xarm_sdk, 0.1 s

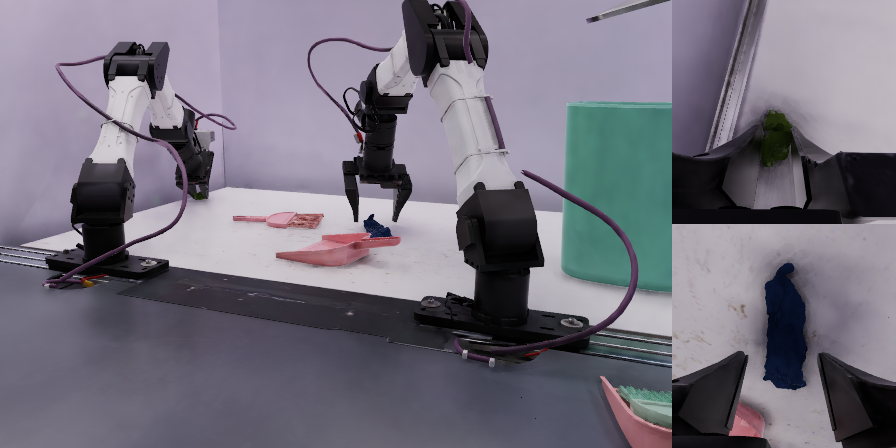R 390 -17 40, 33 17 -93, 43 -90 -2, 68. L 561 518 19, 77 19 -60, 25 -97 1, 26. Camera -676 -364 280, 90 37 -23, 38 -93 0
right.set_servo_cartesian([389.7, -17.0, 40.0, -178.9, -21.7, 25.1])
right.set_gripper_position(686)
left.set_servo_cartesian([561.4, 518.0, 18.9, 178.8, -52.8, 15.2])
left.set_gripper_position(258)

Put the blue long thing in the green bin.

right.set_servo_cartesian([388.0, -20.9, 18.6, -179.5, -21.2, 24.4])
right.set_gripper_position(690)
left.set_servo_cartesian([554.5, 510.5, 54.8, 178.4, -51.2, 14.6])
left.set_gripper_position(0)
